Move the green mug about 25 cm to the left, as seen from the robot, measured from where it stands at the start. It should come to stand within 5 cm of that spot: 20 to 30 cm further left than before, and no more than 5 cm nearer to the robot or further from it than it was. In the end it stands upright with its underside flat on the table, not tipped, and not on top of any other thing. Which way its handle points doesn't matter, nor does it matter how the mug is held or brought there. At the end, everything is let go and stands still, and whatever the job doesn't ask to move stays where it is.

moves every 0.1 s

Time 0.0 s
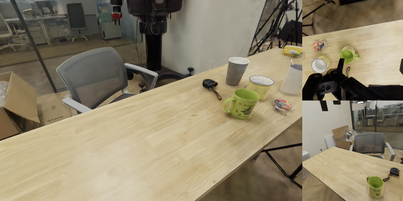C536 R571489330512599496407510466084e613413225

R504511507500499501500
R507522514500498501500
R511533521500496502492
R515540526500496502492
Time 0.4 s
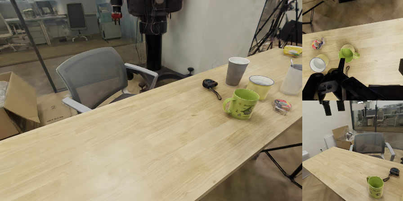C536 R572495334510599496407509464079e613413227

R517542528500495501494
R514531522500496500500
R514530522500496500496
R514531524501495501500
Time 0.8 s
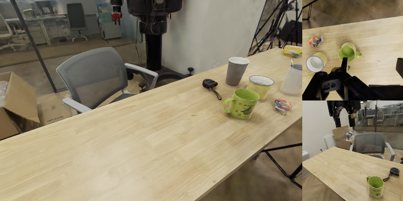C536 R575506340509600496408507461074e611413233

R516535527501495501500
R515528522501496500500
R515530522500496500495
R514532524501496501495
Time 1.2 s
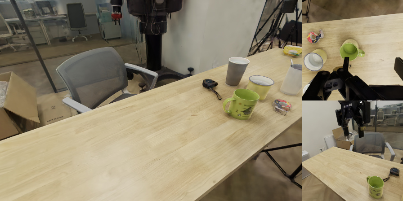C536 R578515346507600497409506459069e609413239

R516536527501495501500
R514529521500496501500
R513531522500496501495
R512532524500496502495
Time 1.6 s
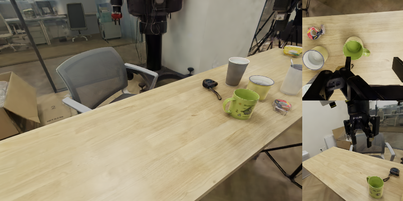C536 R582525352507600498411505455064e607413246

R513536527500495502500
R511528522500496502500
R511530523500496502495
R510531525500496503495
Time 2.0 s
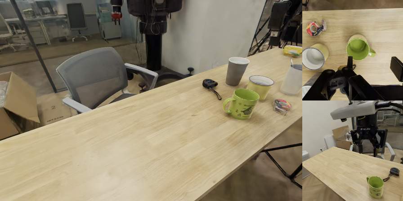C536 R585535357506600499413504452058e605415253

R511535529500496503500
R509528525500497502500
R510531526500497502496
R509534527500496502500
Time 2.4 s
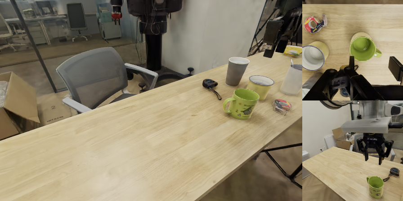C536 R588544362504600499414503449054e603417262

R510538529500496503500
R509530525500497502500
R509533524500497502495
R508536524500496502495
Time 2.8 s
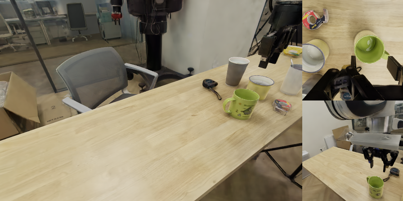C536 R591555367502600499416501446049e601421270

R507539524501496502500
R506533521500496502500
R503531518500497502500
R501526516
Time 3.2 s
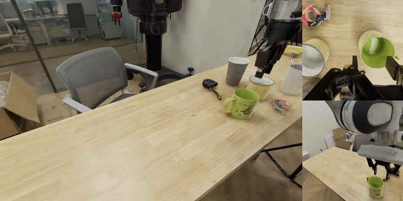C536 R593565370502600499417501444047e599426278

R500522514
R500519513
R500516512
R500513511
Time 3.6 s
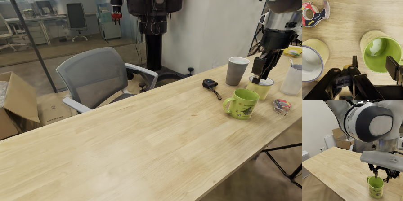C536 R593571371501600499418501443047e598429282

R499512511
R499511510
R499510510
R500510510
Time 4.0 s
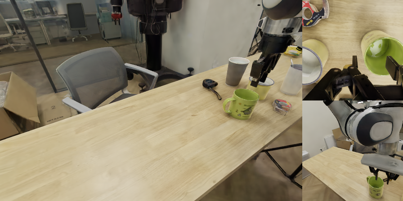C536 R593574372501600499418501443047e598430284

R500507510
R500505509
R499502509
R499501509
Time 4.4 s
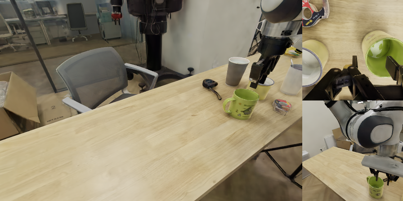C536 R593575372502600499418501443047e598431285

R499500508
R499500508
R499501507
R500501505
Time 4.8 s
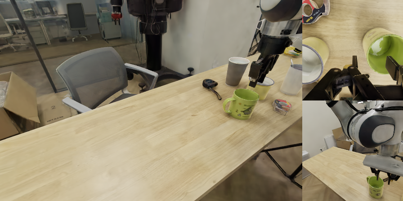C536 R593575374500600500418500443047e598432286

R499501502
hold
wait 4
R500509499
R500519499
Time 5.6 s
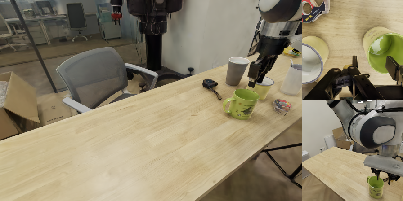C536 R593576374500600499418500443047e598433287

R500532499
R500543501
R500544502
R500541504
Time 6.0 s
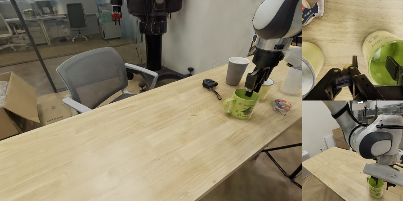C536 R593587373500600499418499443047e597438292

R500527505501500500460
R500514506501500500460
R500504505501500500460
R500499504501500500465
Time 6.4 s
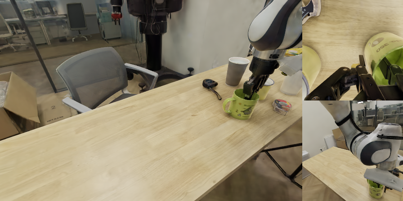C536 R593592373500600499418499443022e596441296

R500498503501500500474
R500499502501500500482
R500499501501500500491
R501500499501500500494
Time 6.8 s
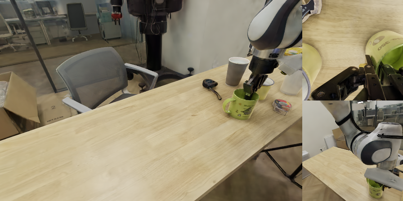C536 R592592374500600499418500443006e596441296

R501500499501500500494
R501500499501500500494
hold
hold
hold
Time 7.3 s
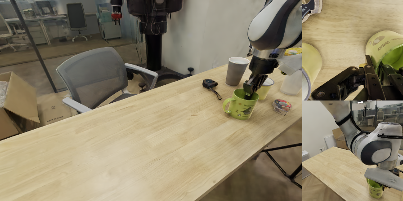C536 R593592374500600500418500443006e596441296

hold
R501493499
R501485499
R501470499
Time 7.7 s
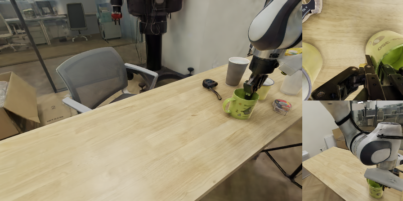C536 R593591375500600500418500443006e597441295

R500456498
R500458497
R501466494
R502477492497499499494
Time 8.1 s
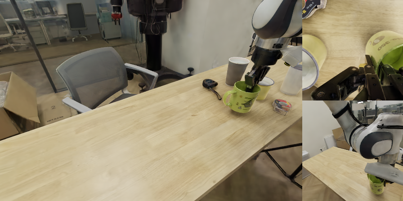C536 R592584376499600503417500444006e597437292

R503485491496499499494
R502490493497499499494
R501493496
R500497499
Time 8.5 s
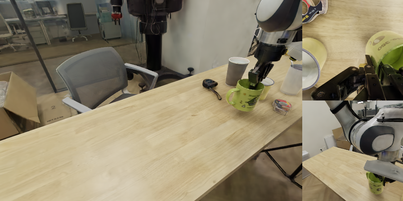C536 R593581374499600500418499443006e598435290

R499499500
hold
R499501501
hold
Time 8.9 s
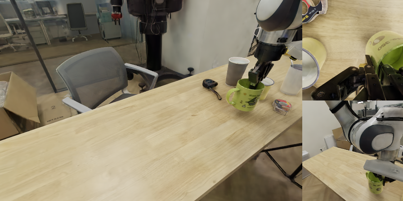C536 R593580374500600500418499442006e598434289

hold
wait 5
R488501494
R477501486
R466501478
